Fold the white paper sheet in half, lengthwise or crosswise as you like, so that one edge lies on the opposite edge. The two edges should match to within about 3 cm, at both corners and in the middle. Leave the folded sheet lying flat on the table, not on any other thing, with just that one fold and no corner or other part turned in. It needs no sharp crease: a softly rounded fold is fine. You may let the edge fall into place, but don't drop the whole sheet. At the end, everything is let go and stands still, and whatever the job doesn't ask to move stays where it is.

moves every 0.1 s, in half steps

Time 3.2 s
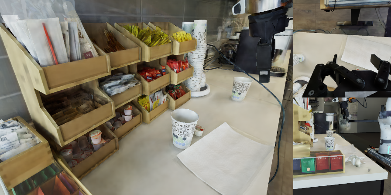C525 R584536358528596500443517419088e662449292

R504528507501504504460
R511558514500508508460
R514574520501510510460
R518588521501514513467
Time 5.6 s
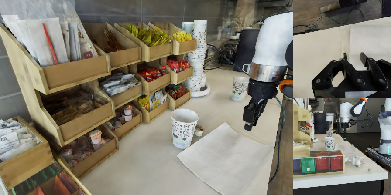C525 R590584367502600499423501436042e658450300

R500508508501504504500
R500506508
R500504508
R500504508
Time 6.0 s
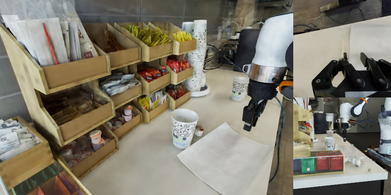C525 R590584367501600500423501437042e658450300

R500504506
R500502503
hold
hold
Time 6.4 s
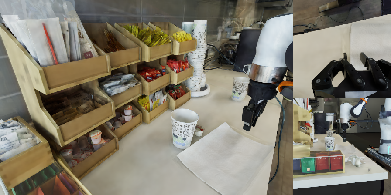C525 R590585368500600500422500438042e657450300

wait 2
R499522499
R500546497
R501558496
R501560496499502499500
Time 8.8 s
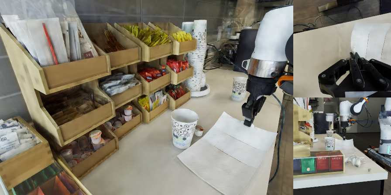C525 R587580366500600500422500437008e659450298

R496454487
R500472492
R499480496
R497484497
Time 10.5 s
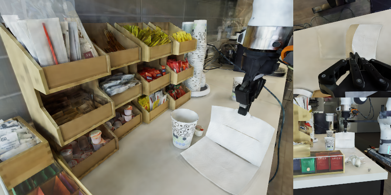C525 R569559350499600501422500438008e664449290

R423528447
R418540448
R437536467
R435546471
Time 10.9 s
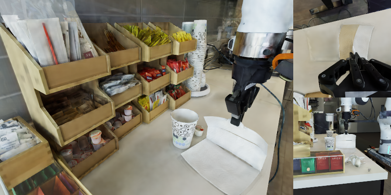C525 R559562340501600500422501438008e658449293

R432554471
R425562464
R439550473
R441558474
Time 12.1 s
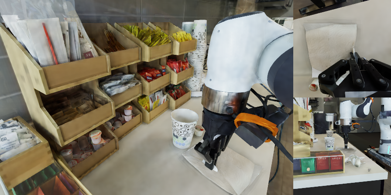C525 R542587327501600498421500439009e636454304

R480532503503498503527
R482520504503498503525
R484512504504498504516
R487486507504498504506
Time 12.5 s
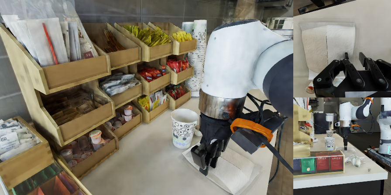C525 R541589327501600499421500439035e634455305

R493462504
R503438509
R515418513
R538410522
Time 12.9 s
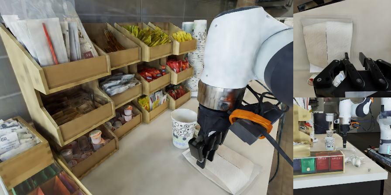C525 R539584329499600501421500439035e636454304

R555410530
R563432533
R562458532
R558480522496496499500
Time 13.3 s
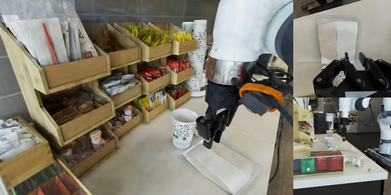C525 R543572334499600502420501440035e644452300

R552494513494494497500
R545496509494494497500
R541496507496496499500
R540494509496496499500
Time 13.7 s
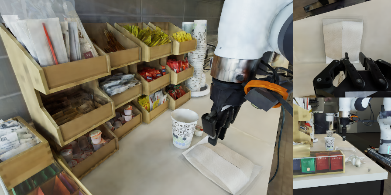C525 R547572336500600502420501440035e647451299

R540492509496496499500
R538492507494496500500
R532494505494496500500
R528494500494496500500
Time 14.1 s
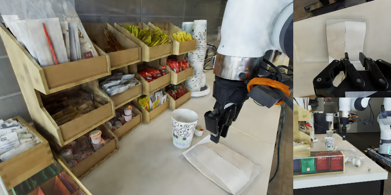C525 R549571338500600502420501440035e648451299

R525496497496496499500
R524496496496496499500
R523496495496496499500
R523496495496496499500
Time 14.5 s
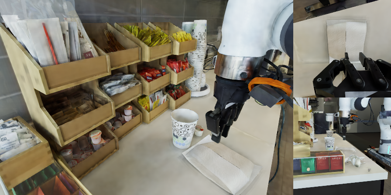C525 R550571338500600501420501439035e649451298

R520496497
R513496499
R507498499
hold
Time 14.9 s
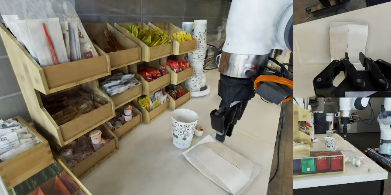C525 R552571338500600500421500438035e650450297

hold
R496502499
R497502500
R497502500
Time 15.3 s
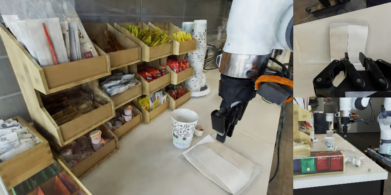C525 R552571337500600500421500438035e651450297

hold
hold
hold
hold
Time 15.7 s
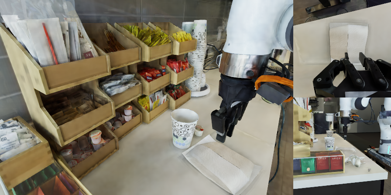C525 R552571337500600500421500438035e650450297

hold
hold
hold
hold
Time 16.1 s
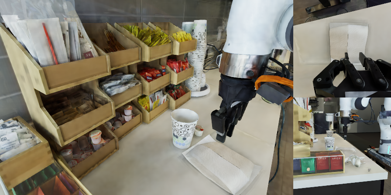C525 R552571337501600500421500438035e650450297

hold
hold
hold
R496500501
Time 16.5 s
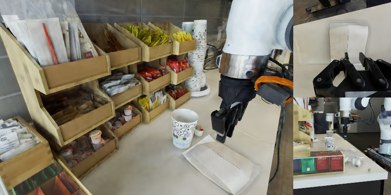C525 R553571337501600500421500438035e650450297

R496500501
R496500501
R496498501
done
